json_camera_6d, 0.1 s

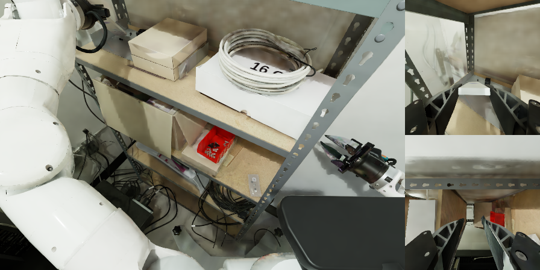R 406 26 649, -66 -60 46, 0 61 79, 34. L -335 -378 618, -3 -54 84, 100 -3 2, 46. Camera 800, 0 -61 -79
{"right": {"position": [0.406, 0.026, 0.649], "rotation": [0.754, -0.519, 0.403, -0.002, 0.612, 0.791], "gripper": 0.034}, "left": {"position": [-0.335, -0.378, 0.618], "rotation": [-0.013, -0.839, -0.544, 1.000, -0.026, 0.016], "gripper": 0.046}}

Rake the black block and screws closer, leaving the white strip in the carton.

{"right": {"position": [0.406, 0.026, 0.649], "rotation": [0.754, -0.519, 0.403, -0.002, 0.612, 0.791], "gripper": 0.035}, "left": {"position": [-0.336, -0.378, 0.637], "rotation": [-0.010, -0.847, -0.531, 1.000, -0.023, 0.017], "gripper": 0.002}}
